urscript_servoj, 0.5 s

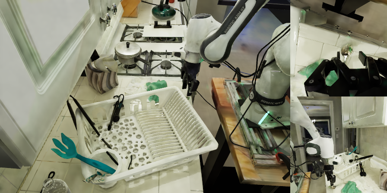R joints -15 -11 4 -169 13 158 -40, 318 -64 68, 2 8 -100, -30 95 7, 54. Camera 474 644 684, 4 -73 -68, -100 -6 0
servoj([-0.2694, -0.1941, 0.0650, -2.9528, 0.2340, 2.7624, -0.7060])
rq_move(98)

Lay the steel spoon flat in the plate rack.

servoj([-0.2549, -0.1698, 0.0704, -2.9541, 0.2366, 2.8143, -0.6608])
rq_move(96)
